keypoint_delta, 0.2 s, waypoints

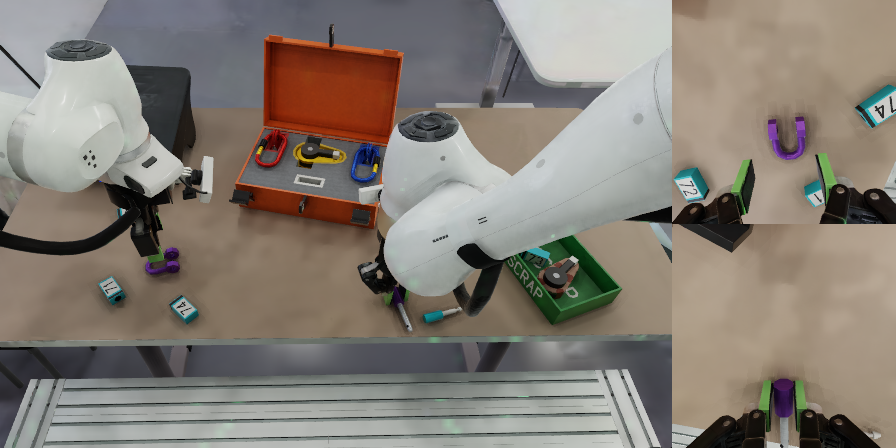R 109 700 467, -1 100 0, 96 1 27, 17. L -285 652 533, 1 100 -1, 24 -1 -97, 55. Camera 713, 1 75 66, 100 -2 0

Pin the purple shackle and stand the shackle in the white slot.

R499500500516499506484499497 L492508493501501498499499506
